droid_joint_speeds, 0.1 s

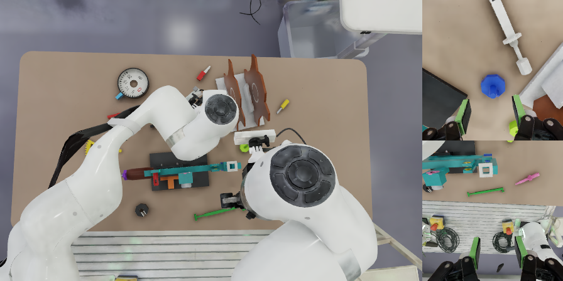R joints -8 -3 41 -89 7 78 30, 398 -114 371, -20 -2 -98, 9 -100 0, 48. L joints -6 55 -53 -69 41 104 -103, 580 -53 58, -4 -1 -100, 75 -66 -2, 57. Camera 476 10 1020, 8 -6 -99, 0 -100 6

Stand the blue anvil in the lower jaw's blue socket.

[0.00, 0.00, 0.00, 0.00, 0.00, 0.00, 0.00, 0.40, 0.00, -0.02, 0.01, -0.06, 0.06, 0.06, 0.08, 0.29]
